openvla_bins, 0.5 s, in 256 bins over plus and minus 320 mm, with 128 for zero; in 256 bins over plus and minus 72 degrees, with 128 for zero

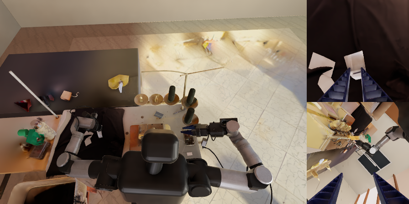R 188 179 1026, -92 14 37, -34 20 -92, 63. L -453 228 1336, 2 29 96, 100 1 -2, 24. Camera 1313, -1 -56 -83

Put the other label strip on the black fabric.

128 128 128 128 128 128 157 117 142 130 129 132 135 0
